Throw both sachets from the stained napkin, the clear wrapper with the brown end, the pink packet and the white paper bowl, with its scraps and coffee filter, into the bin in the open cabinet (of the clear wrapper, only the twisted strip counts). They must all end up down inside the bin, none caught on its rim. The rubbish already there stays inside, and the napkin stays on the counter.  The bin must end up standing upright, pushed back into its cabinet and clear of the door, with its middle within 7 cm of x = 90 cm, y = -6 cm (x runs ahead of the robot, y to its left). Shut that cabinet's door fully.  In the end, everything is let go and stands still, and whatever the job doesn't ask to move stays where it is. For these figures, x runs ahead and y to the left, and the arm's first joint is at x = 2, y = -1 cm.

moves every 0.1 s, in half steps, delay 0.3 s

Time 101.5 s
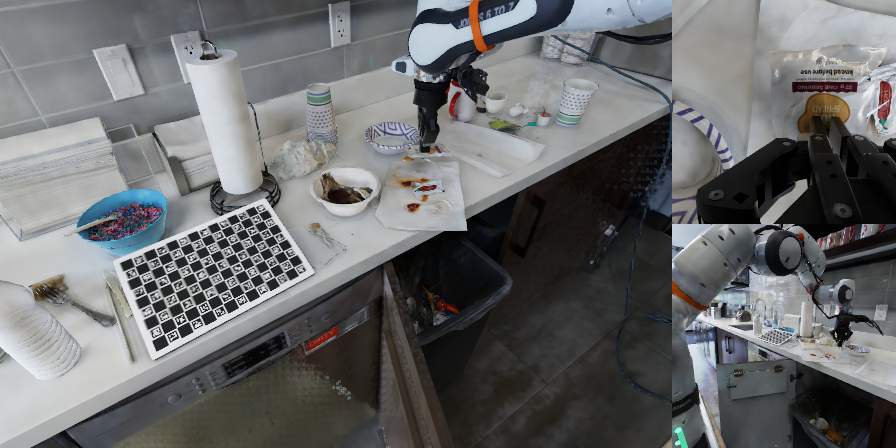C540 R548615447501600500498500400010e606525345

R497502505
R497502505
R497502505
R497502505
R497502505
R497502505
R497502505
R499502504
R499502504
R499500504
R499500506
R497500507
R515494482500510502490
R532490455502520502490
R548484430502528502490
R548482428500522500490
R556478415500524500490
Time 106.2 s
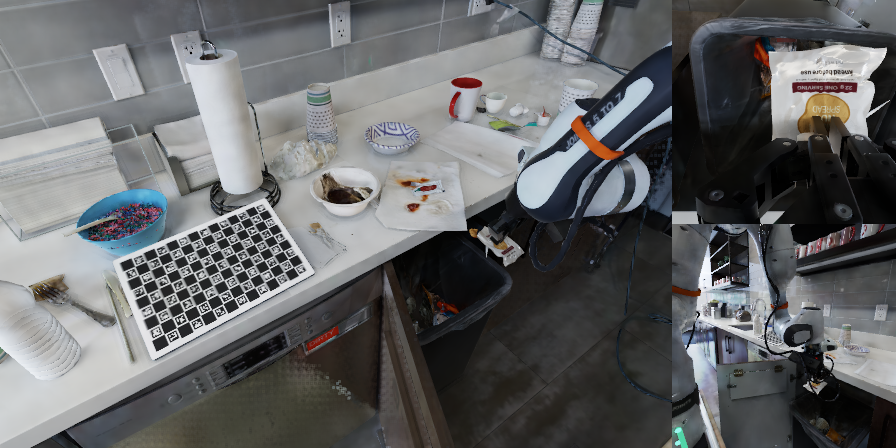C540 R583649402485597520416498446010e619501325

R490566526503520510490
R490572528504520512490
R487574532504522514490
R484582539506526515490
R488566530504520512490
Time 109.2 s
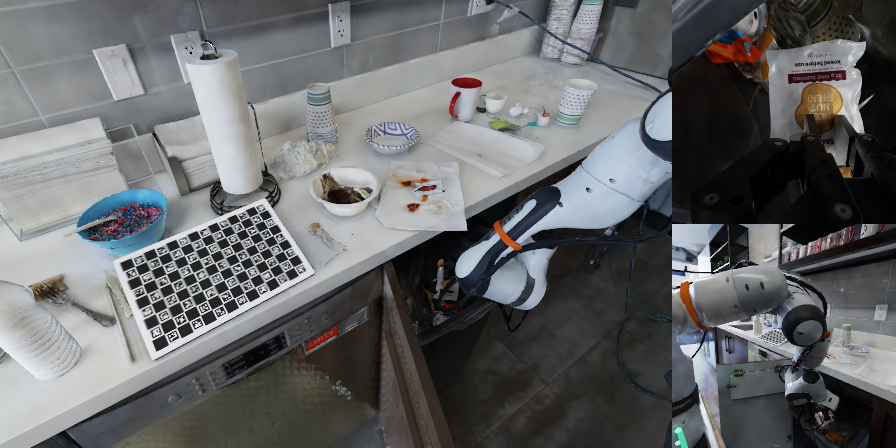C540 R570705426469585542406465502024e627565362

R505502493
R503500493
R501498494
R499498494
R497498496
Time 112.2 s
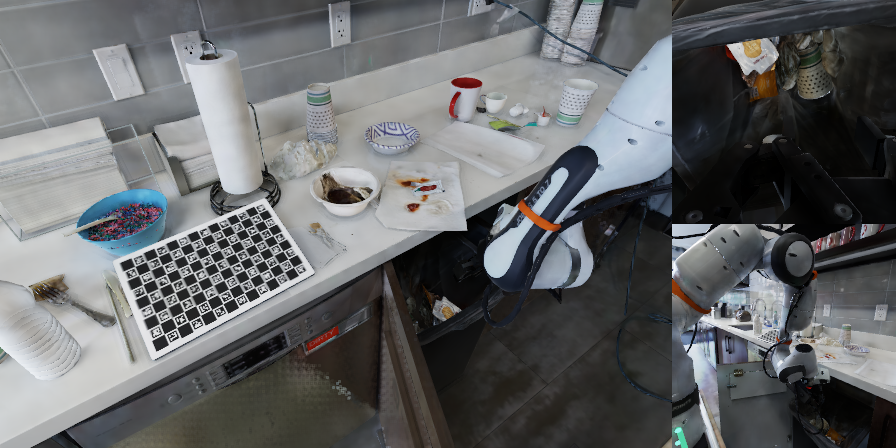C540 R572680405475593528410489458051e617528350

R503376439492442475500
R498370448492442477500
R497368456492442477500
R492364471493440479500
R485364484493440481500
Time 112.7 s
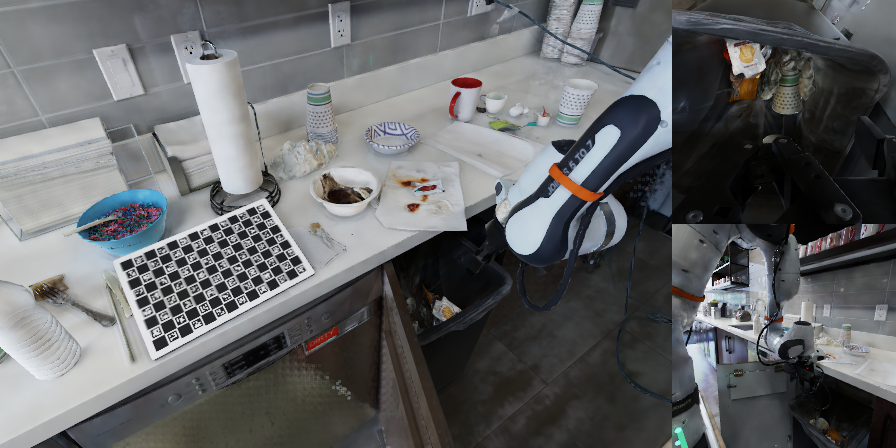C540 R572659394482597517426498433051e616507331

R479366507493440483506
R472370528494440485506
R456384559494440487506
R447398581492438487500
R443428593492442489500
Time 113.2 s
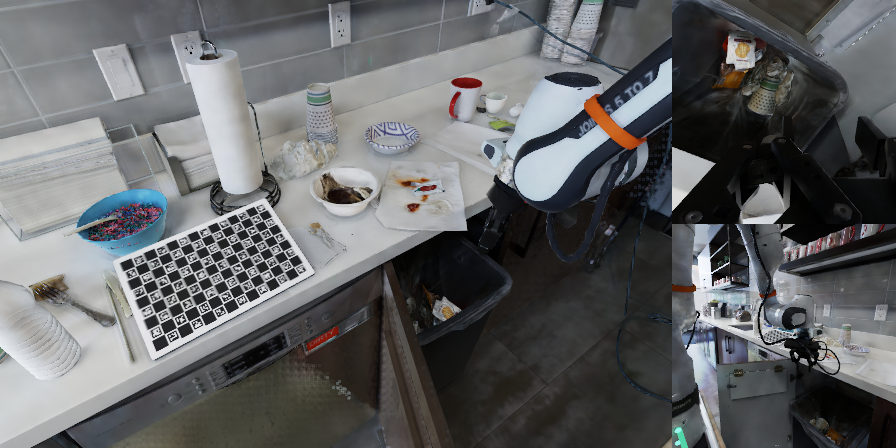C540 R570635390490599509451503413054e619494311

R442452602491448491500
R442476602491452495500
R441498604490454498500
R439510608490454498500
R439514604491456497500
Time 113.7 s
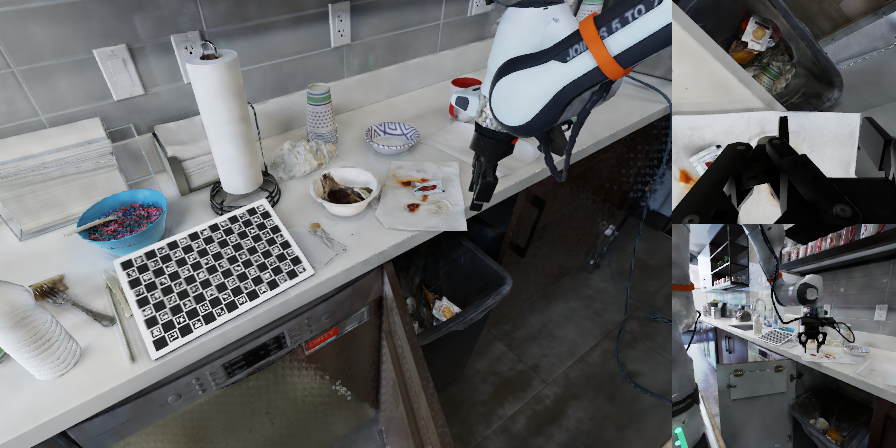C540 R564616401497600505479505402057e619493309

R446514585492464499500
R450518574492468501500
R455518565494470501500
R459516561494472501500
R462516554494474501500
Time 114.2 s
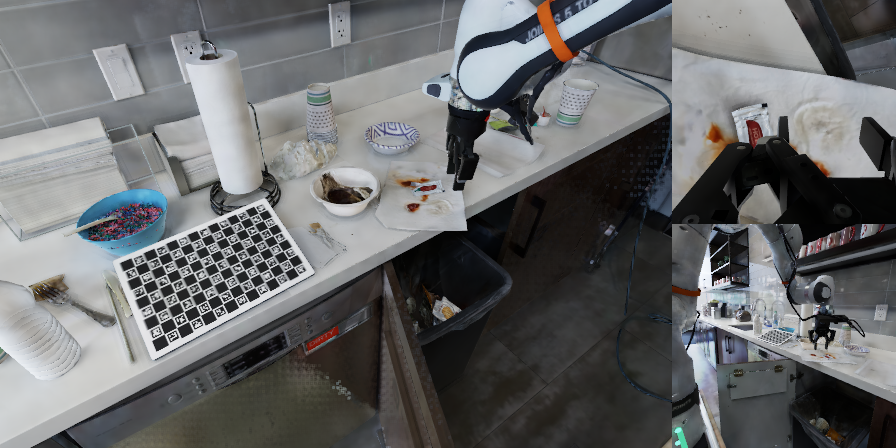C540 R557616416500600503499503400057e617500323

R465514550494478503500
R468514543494480503500
R472514541496482503500
R473512538496482503500
R475512536496482503500
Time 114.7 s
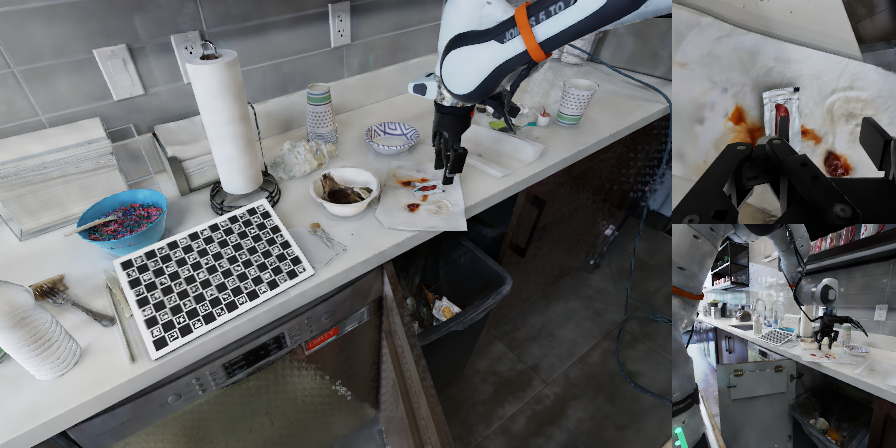C540 R554617423501600502509501400057e615505330

R475512534494482503500
R478512530494484503500
R481512525496486503500
R483510521496488503500
R484508517496488503500
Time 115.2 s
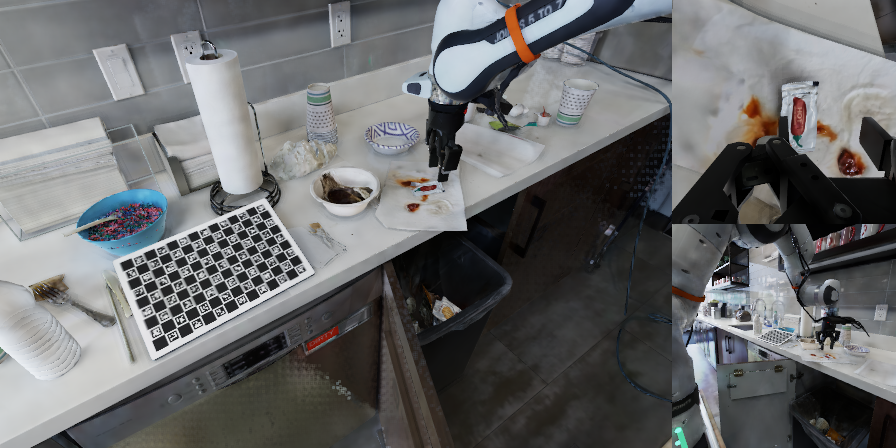C540 R552618427501600501513501401057e614508333

R486508514496488503500
R486508514496488503500
R486506516496492503500
R490504514498494502500
R496500511
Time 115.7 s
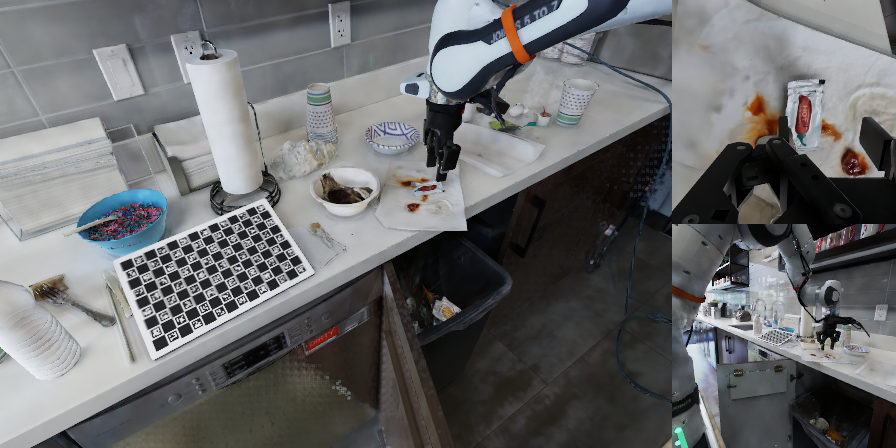C540 R551618428501600501516501401057e614510335

R501498506
R502496500
R504496497
R501498496
R501498496
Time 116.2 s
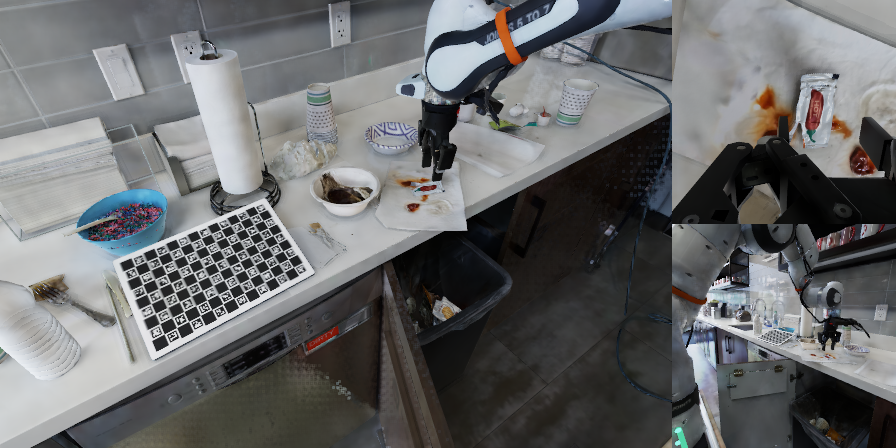C540 R549620430500600500520500402057e613512337

R501498496
R503498495
R503498495
R503500495
R503500495
R503500495
R503500495
R503500495
R504498497
R502498498
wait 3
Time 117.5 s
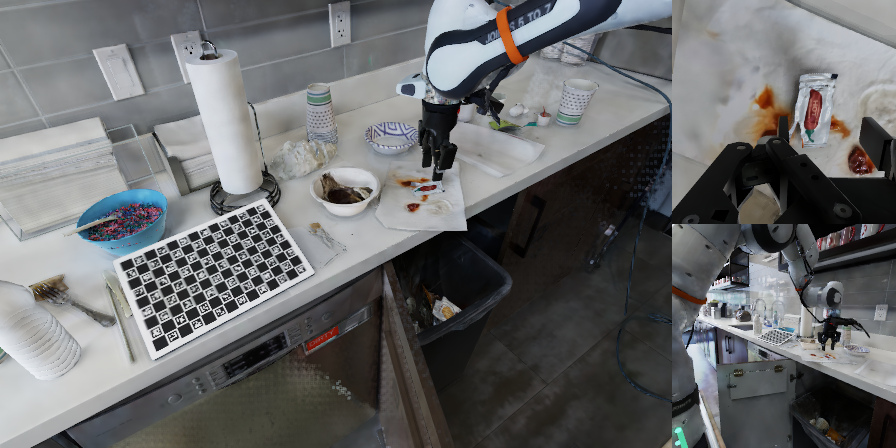C540 R549619430500600500520500402057e614512337

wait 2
R501530504500510500500
R501560506500516500500
R499566508500516500500
R492566513502510502500
R486560514502506502500
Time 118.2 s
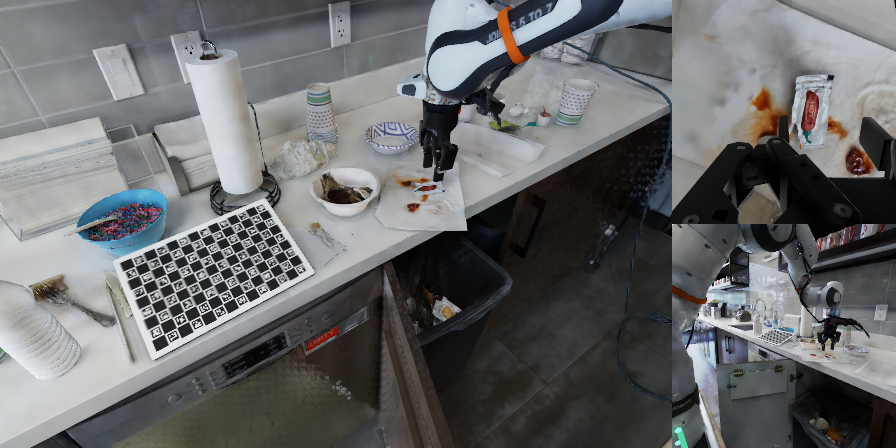C540 R550620429501600499518499402057e614512337

R484546515
R482536513
R484526515
R484520515
R484518515
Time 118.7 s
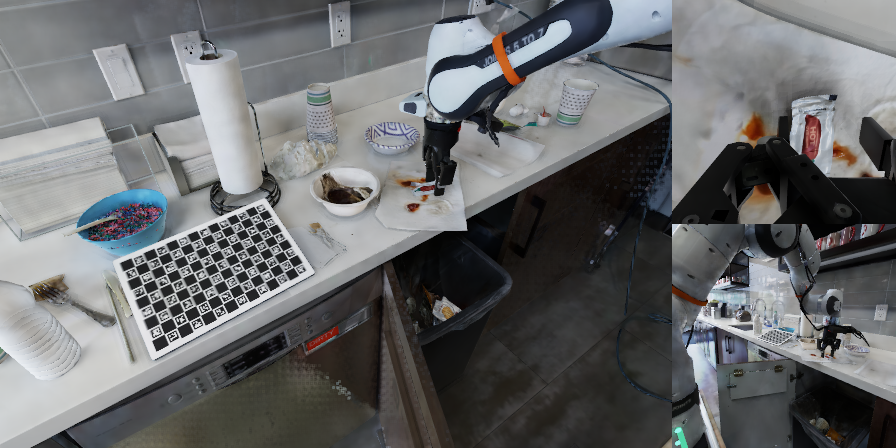C540 R551629428502600498513498401057e613515340

R484516515
R484516515505502503460
R486514514505502503460
R486514514505500503460
R489514510502500502460
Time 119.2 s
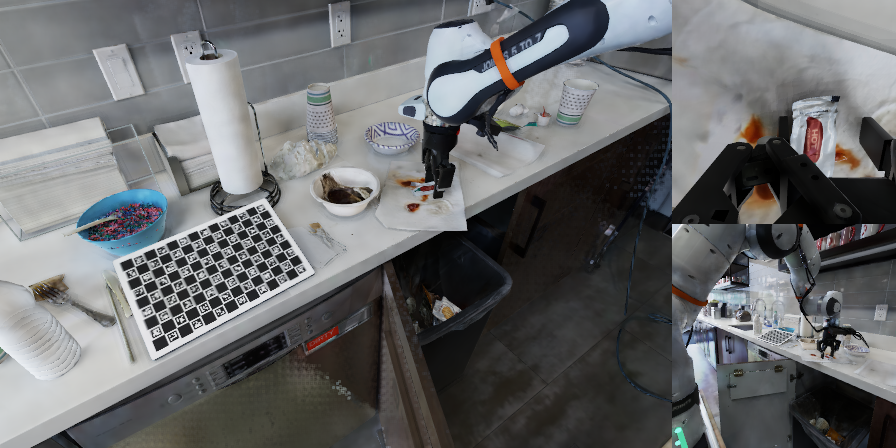C540 R551631428501600498512498401056e613515340

R490514503500500500465
R492514503500500500467
R492514503500500500468
R494514503500500500468
R494514503
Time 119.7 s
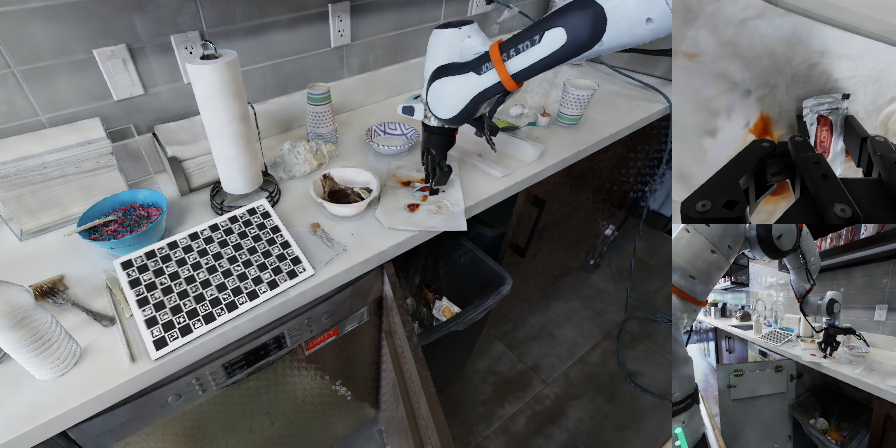C540 R550631430501600500512500401033e613515340

R494514503
R494514503
R494514503
R496484501
R496456499
R504422485
R514392470
R515404465
R515432463494500501490
R513464466492500501490
R512486470490500503490
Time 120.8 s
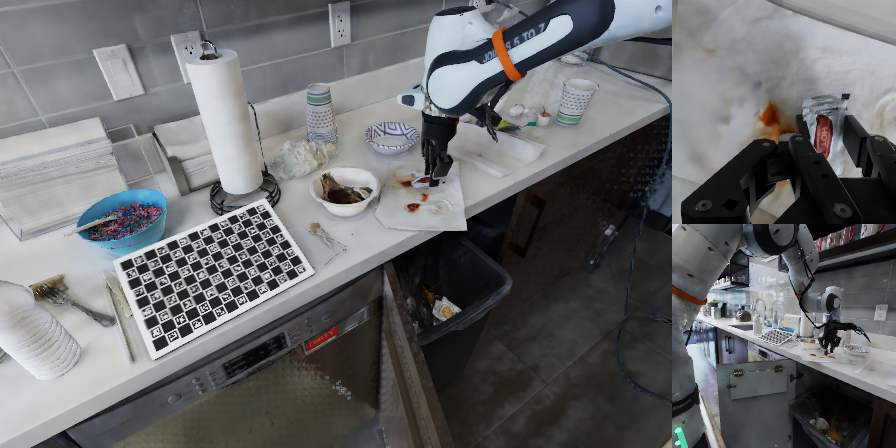C540 R550623431501600503512503401032e613513338

R508494473490500503490
R506492475490500503490
R505488481492498503490
R502486488
R501490494
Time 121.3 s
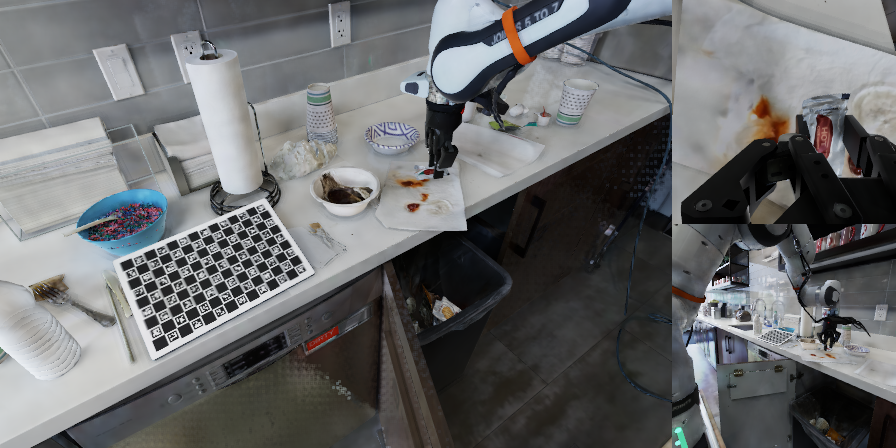C540 R551618428501600502511502401032e614509334

R499496496
hold
hold
hold
R501502504
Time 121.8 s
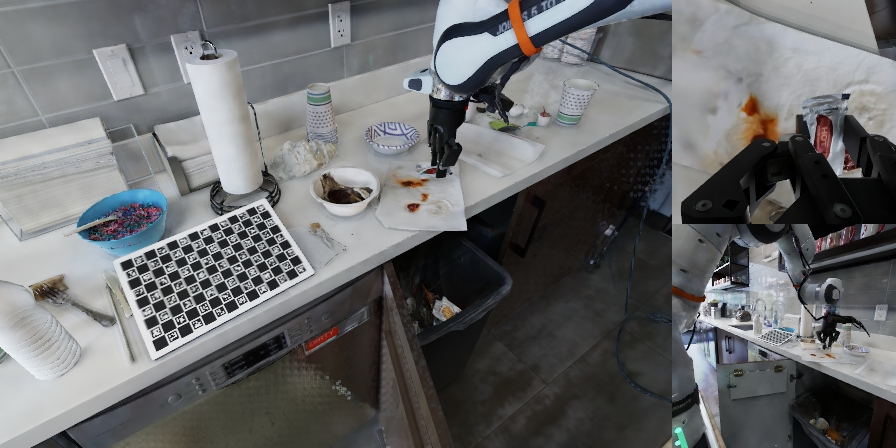C540 R552616426500600499512499401032e615508333

R501500504
R501500504
R499500504
R499500504
R499500504
R499500504
R499500504
R499500504
R499500504
R499500504
R499500504
R519498481502510502490
R538494460503520504490
R558490439505530505490
R556488439507528505490
R562492430509530505490
R565498422509532505490
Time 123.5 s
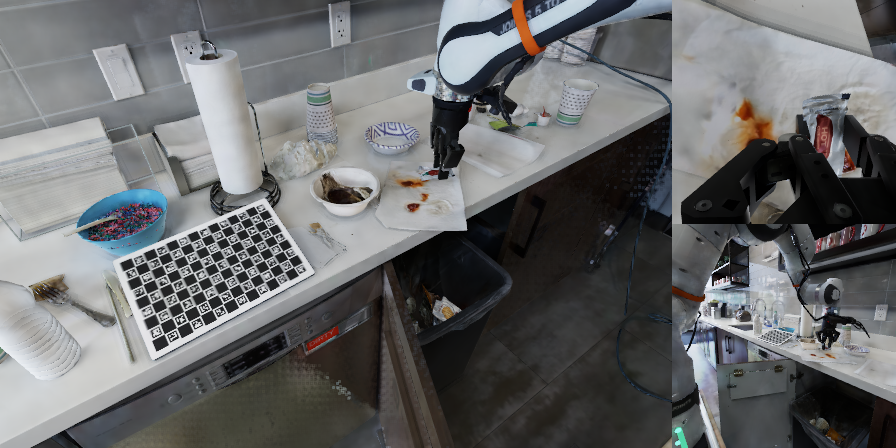C540 R554617424498600498508499400032e616507332

R572504412509534507490
R561504424509528505490
R564514426509530505490
R564524428509532505490
R568534425509534507490
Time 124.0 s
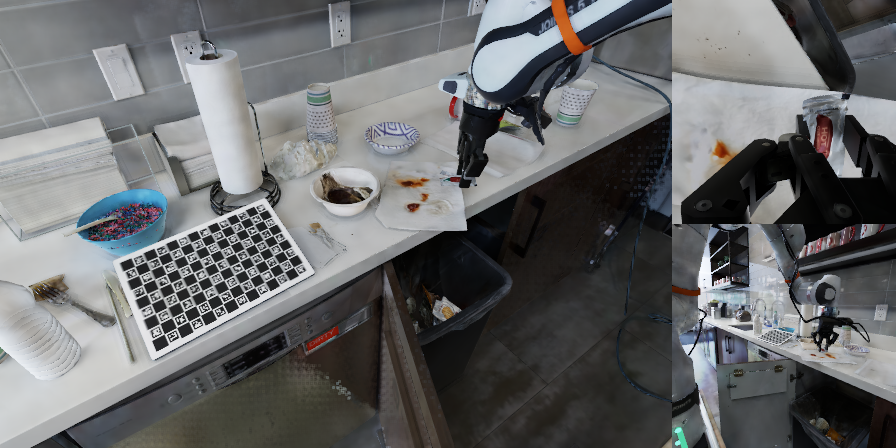C540 R564616415493600501492500400032e620498321

R557528437509528505490
R553540446509530505490
R547552452509532505490
R546568455509534507490
R539556464507528505490
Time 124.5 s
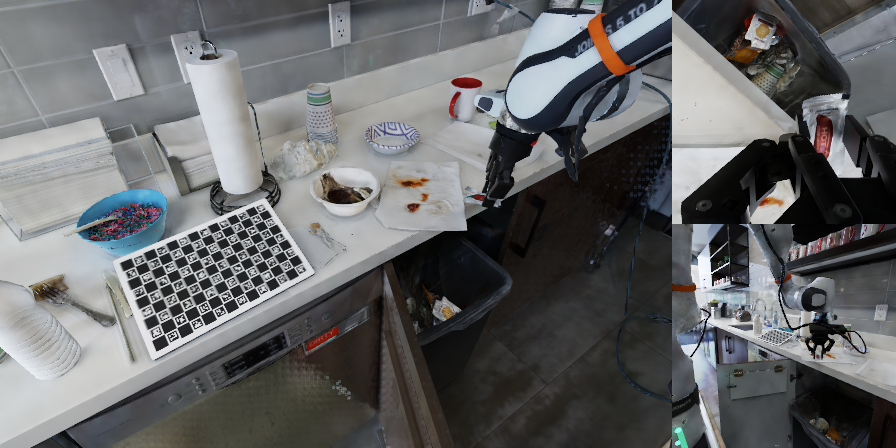C540 R575622403489599505474502404032e622493311

R531564475507528507490
R522574487507530509490
R519590493508532511490
R513578494503526510490
R508584501503526510490
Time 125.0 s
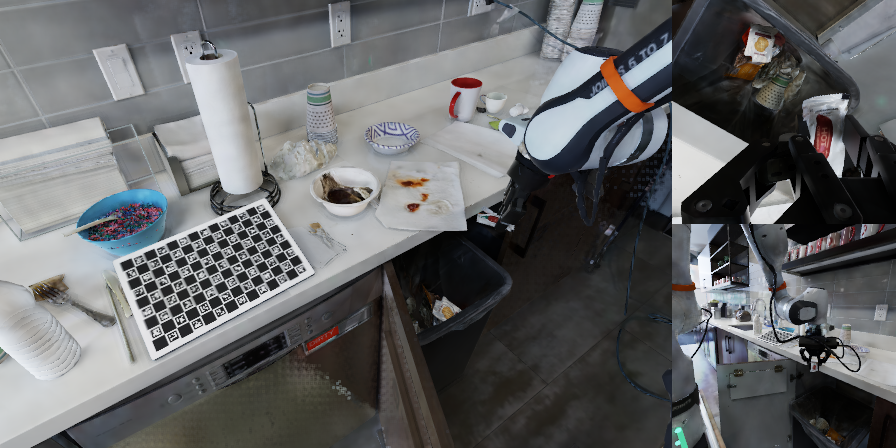C540 R581634398486598512458505409032e623494312

R501586508504528512490
R500594512506532511490
R497580509503526510490
R492584511503526510490
R485584520506528511490
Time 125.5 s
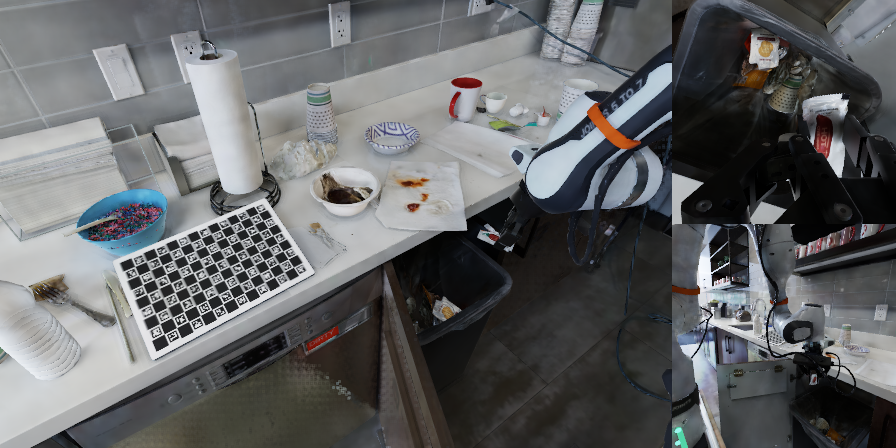C540 R583647398482597516445504417032e624499322

R478592530506530513490
R480578525504526512490
R478584530504526512490
R477586534504528514490
R473594538506530515490
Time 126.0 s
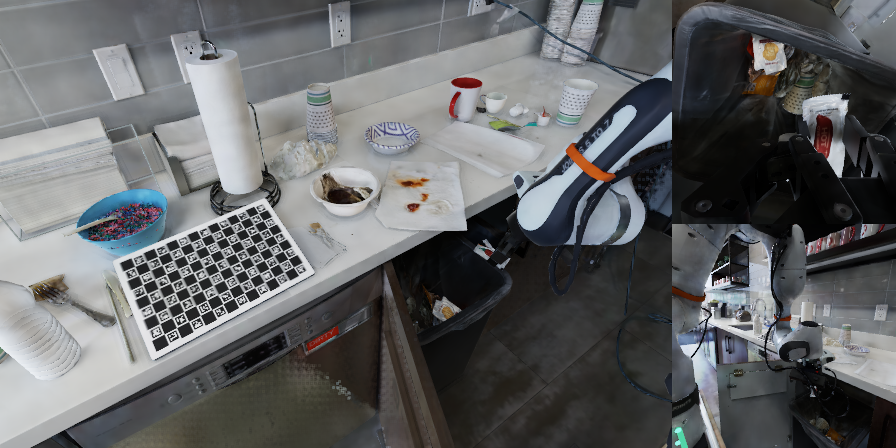C540 R584662400479596521432502426032e625509336

R476580532504524514490
R475582534504526514490
R474584540504528516490
R470588545505530518490
R471574537504526516490
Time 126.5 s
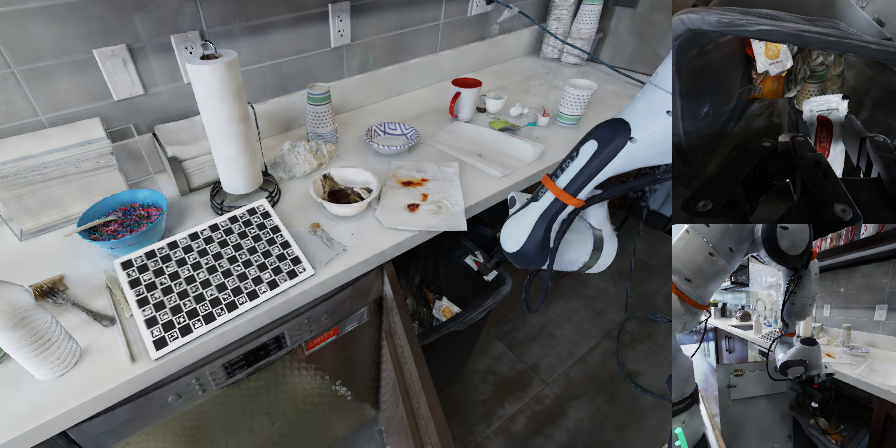C540 R582676405477594526423498437032e625524349

R467576539505526518490
R464578544505528518490
R463580548505530519490
R466570542505526518490
R467564539504524516490
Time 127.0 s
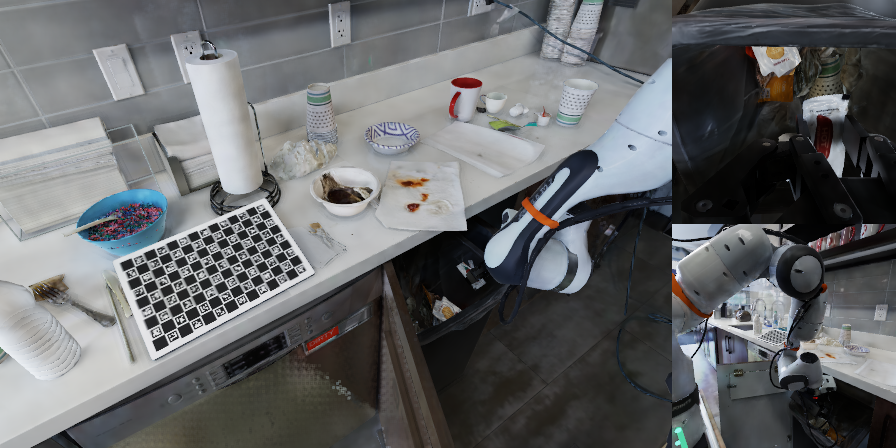C540 R579690411475592531415494448032e626540357

R469556535504522516490
R471546535504520514490
R472540530504516514490
R476532526504514512490
R477526520504512512490
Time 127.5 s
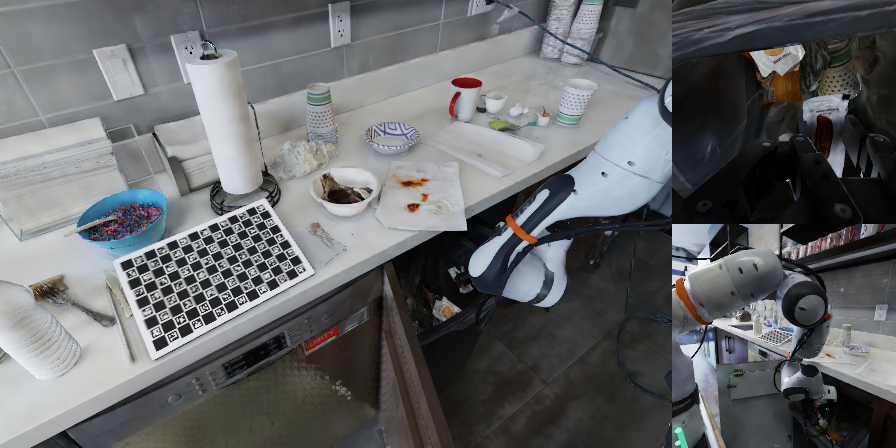C540 R576702417472589535409488460032e627555361

R478522517503512510490
R480520513503510510490e496536503
R480518513503510510490
R479518511503508508490
R483516509503508506490
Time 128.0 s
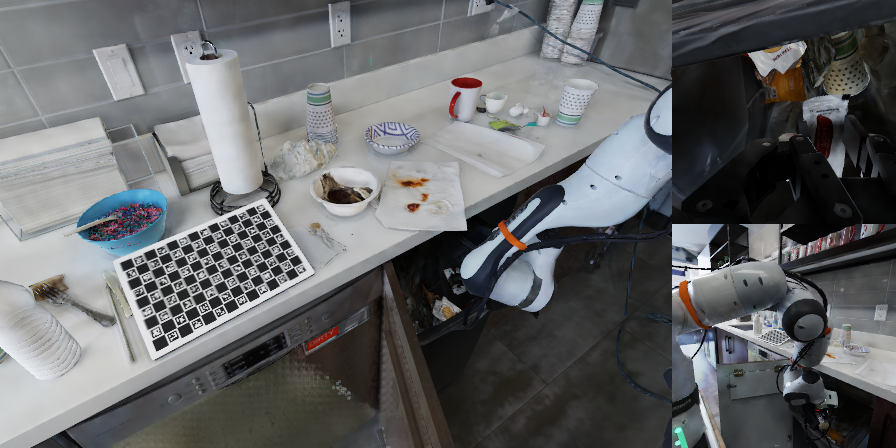C540 R574707421471588538408485465032e627563362

R485510506503504506524
R484506502503504504524
R484504500503502504524
R484502498503502504516
R484502498503502504507
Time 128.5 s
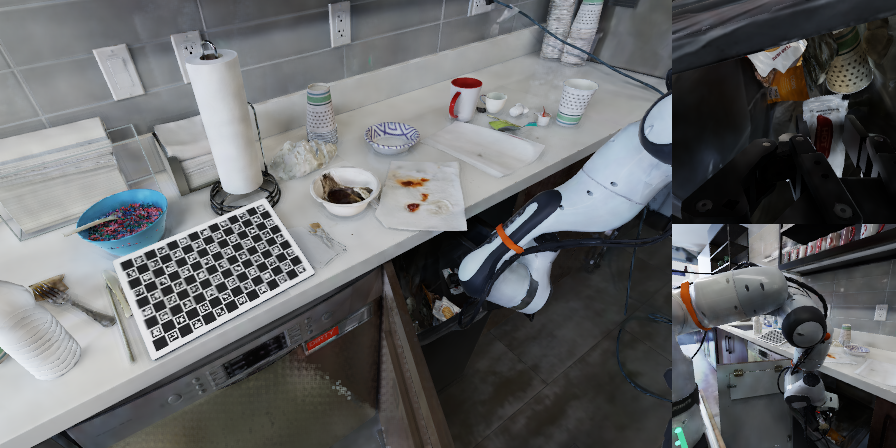C540 R573709422471587539407482469035e627566362

R486502498
R490504499
R496502501
hold
R504500501
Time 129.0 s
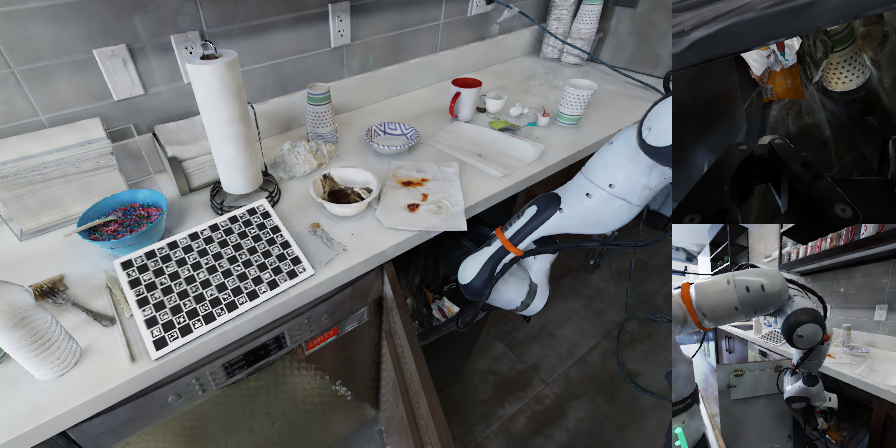C540 R571710422469587540407481470056e627567362

R504500501
hold
hold
hold
hold
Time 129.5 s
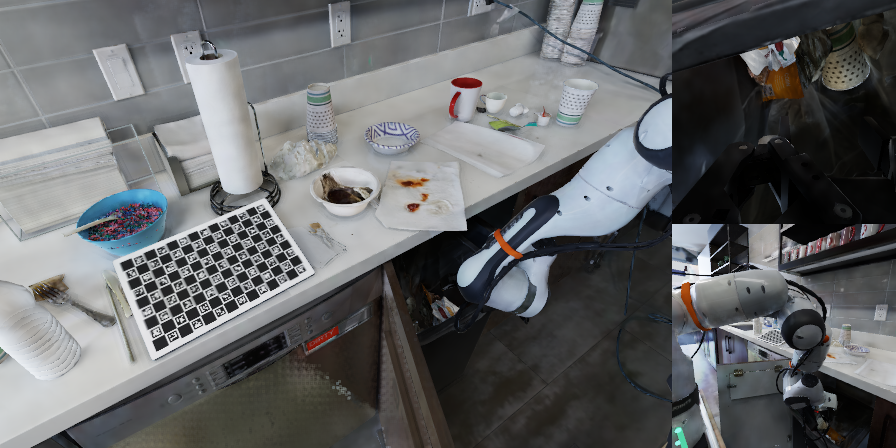C540 R571710423469586540407481470056e626567362

hold
R497464464488504502500
R493430428476508504500
R491396396469510507500
R490370376460512506500
R495392396468508505500
R502386393466506505500
R505382384464508505500
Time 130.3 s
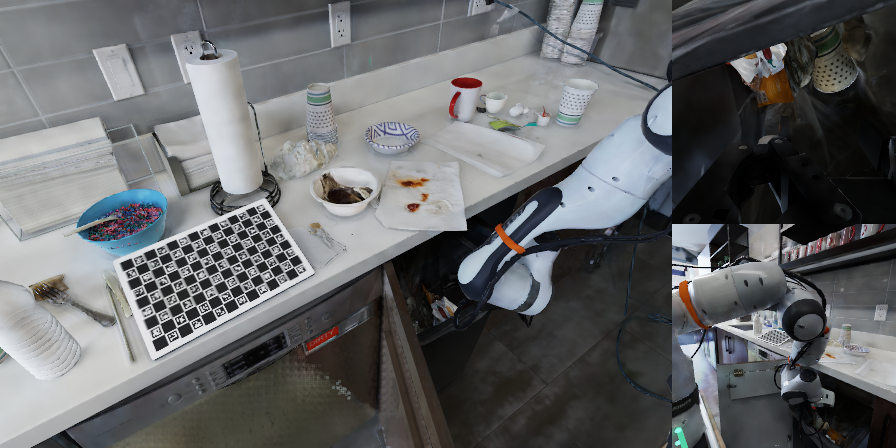C540 R569704417469588536406477476056e626560361

R500368377462510506500
R503392400472508504500
R501384401472508502500
R497376399472508502500
R491358396470510504500
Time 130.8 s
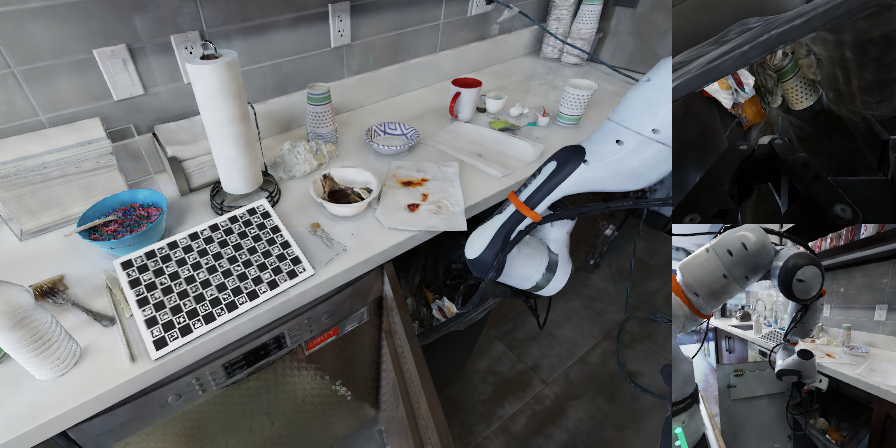C540 R566685402467591524406470487056e626537356

R498384417478506503500
R497376424480506501500
R493370424478508501500
R478354435478510501494
R470340446480510501494
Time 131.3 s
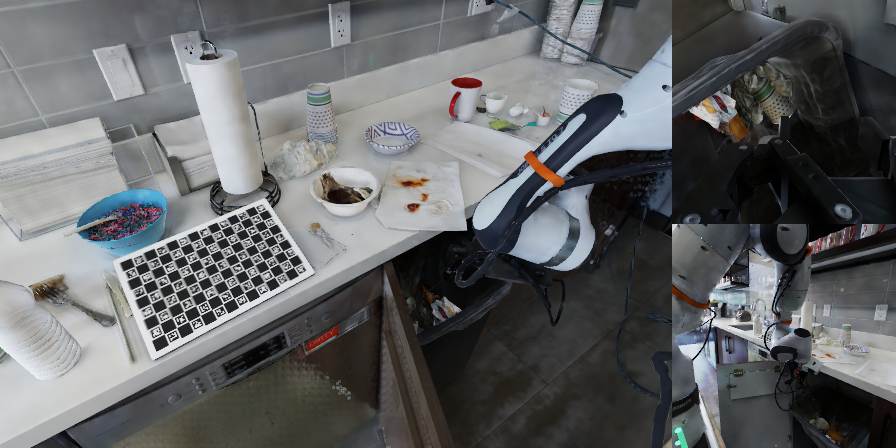C540 R561664390465593514406465497056e624514340

R461338467484510500493e477400336
R455342482486512500500e478422350
R447358508486512500500
R440372529488510500500
R429392553490510501500
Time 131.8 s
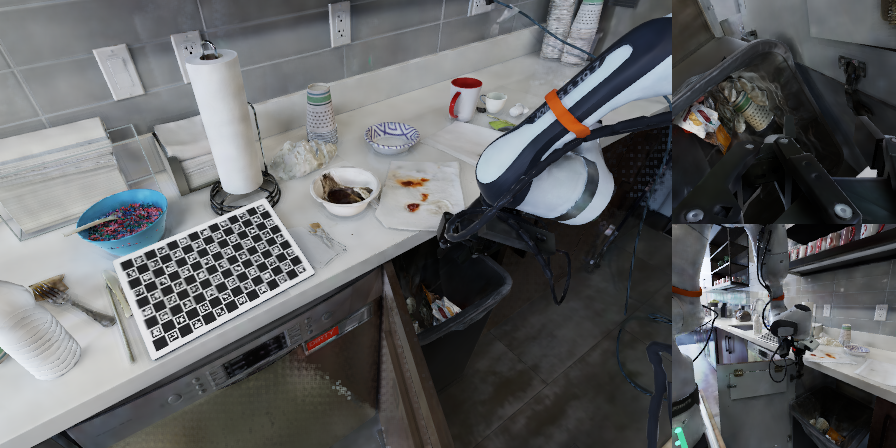C540 R552640386463593508408462507048e621499322

R419406567490510501500
R423432568490508503500
R429452565492506503500
R436470560492504503500
R450486544490500503500
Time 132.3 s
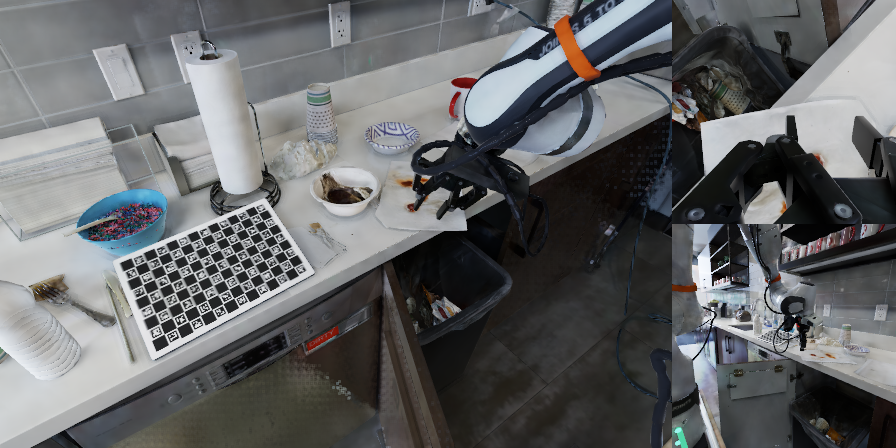C540 R538617396463592509409462516047e619494311

R455492539492500501500
R461494534492500501500
R464494530494500501500
R469494523494498501500
R474496518494498499500
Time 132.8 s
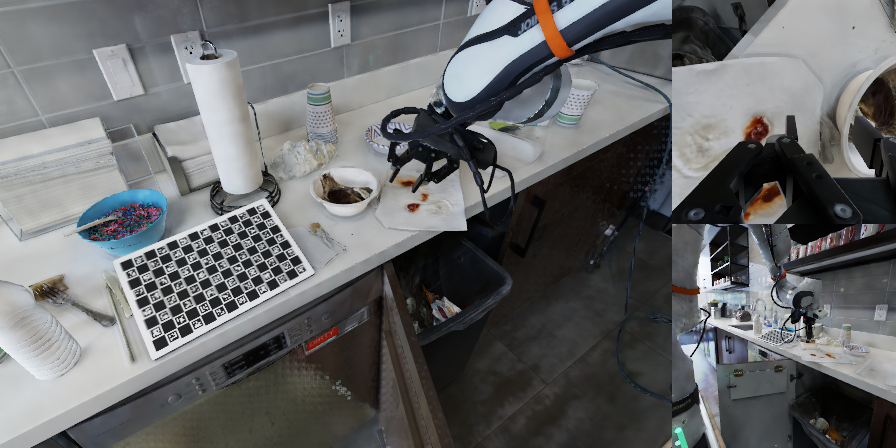C540 R528610407461591511411460520047e618497318

R480498513494498499500
R483498511494498499500
R485500508494496499500
R487500508494496499500
R487500508494496499500
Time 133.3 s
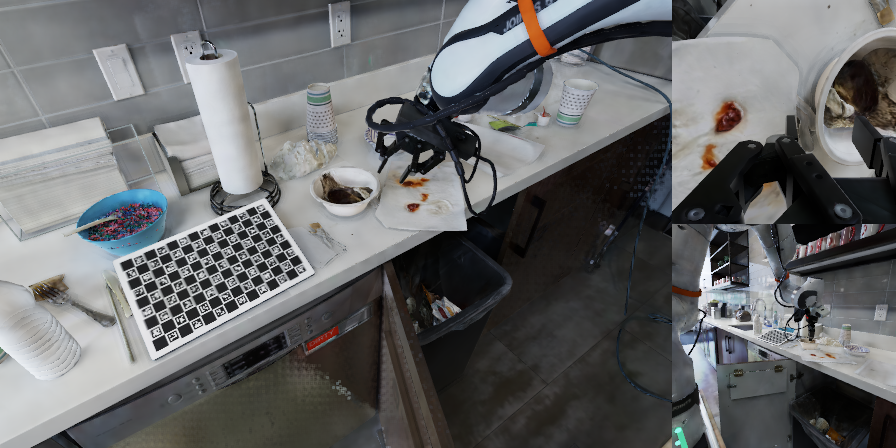C540 R523608413460591512412458522047e616500322

R490502503494496499500
R494502499493496497500
R497504494493496497500
R499504492493496497500
R499504492493496497500
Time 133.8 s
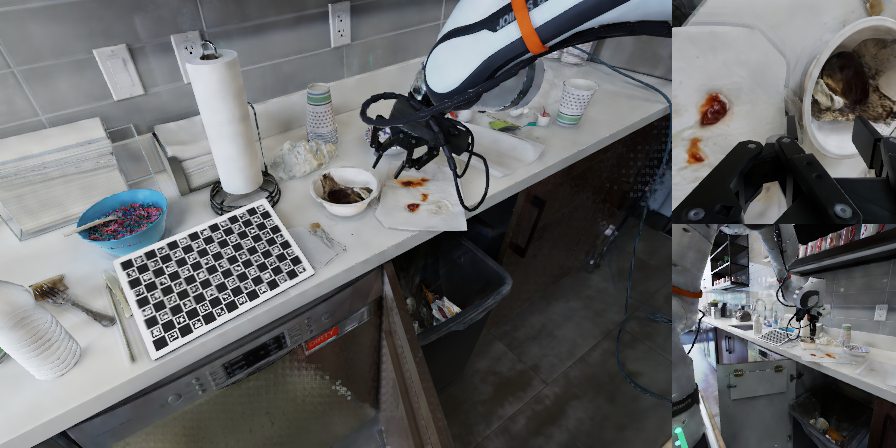C540 R521607415459590513412458522047e616501324

R501504492493496497500
R499504494496498499500
R499502496
hold
hold
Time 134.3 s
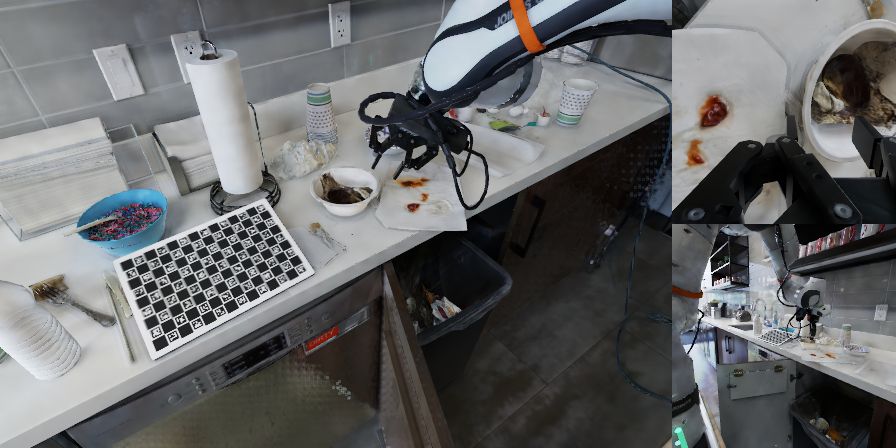C540 R520607415460591511412459522047e615502325

hold
hold
R492528501500498500492
R484556504498498500492
R477572508498498500493
R472578514
